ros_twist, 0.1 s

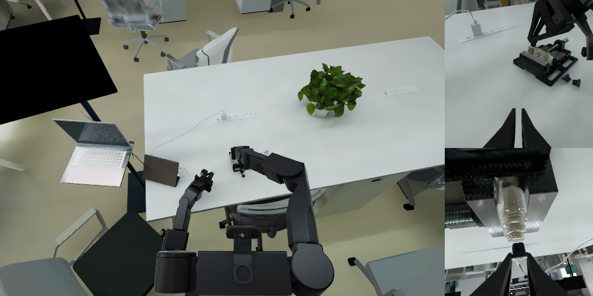R 657 -14 84, 59 23 -77, -20 97 14, 16. L 516 122 78, 80 -52 -30, -55 -84 0, 6. Camera -82 46 1257, 55 1 -84, 0 -100 -1

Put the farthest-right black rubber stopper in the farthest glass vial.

right_twist: {linear: {x: 0.012, y: 0.004, z: -0.003}, angular: {x: 0.00, y: -0.08, z: -0.03}}
right_gripper: {position: 0.012}
left_twist: {linear: {x: 0.000, y: 0.000, z: 0.000}, angular: {x: 0.00, y: 0.00, z: 0.00}}
left_gripper: {position: 0.007}
